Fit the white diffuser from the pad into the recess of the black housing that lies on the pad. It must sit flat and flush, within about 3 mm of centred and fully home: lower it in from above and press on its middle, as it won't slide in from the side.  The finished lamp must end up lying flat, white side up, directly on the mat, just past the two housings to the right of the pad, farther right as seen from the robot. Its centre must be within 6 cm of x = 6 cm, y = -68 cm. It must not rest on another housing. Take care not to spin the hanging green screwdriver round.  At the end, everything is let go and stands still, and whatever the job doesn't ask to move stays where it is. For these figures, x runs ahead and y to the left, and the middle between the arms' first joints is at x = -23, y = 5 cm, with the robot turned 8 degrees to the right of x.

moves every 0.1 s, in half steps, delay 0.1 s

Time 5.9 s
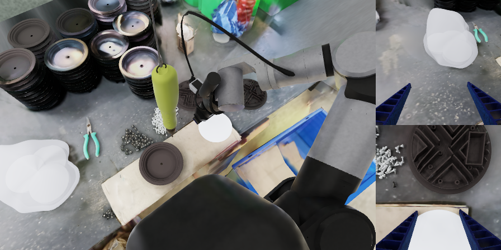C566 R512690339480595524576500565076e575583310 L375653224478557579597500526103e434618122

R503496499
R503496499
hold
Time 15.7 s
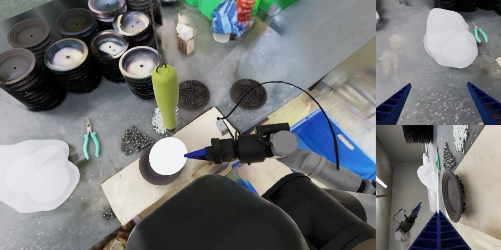C566 R491670292402520500520598498002e613645257 L375653224478557579597500526103e434618122

R481486485e496500518
R495498496
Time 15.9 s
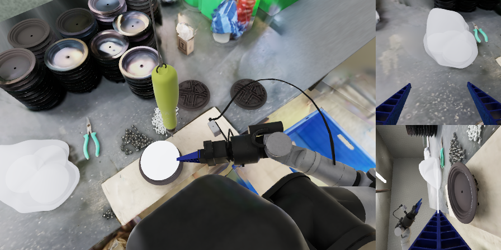C566 R487667289402519497519598501002e613645261 L375653224478557579597500526103e434618122

hold
hold
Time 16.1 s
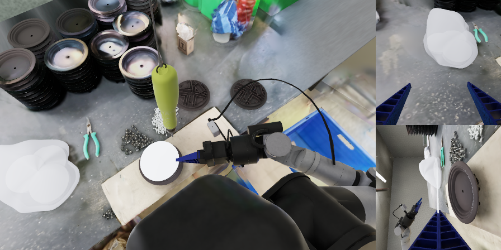C566 R487667289402519497519598501002e613645261 L375653224478557579597500526103e434618122

hold
R498510504
R500522504
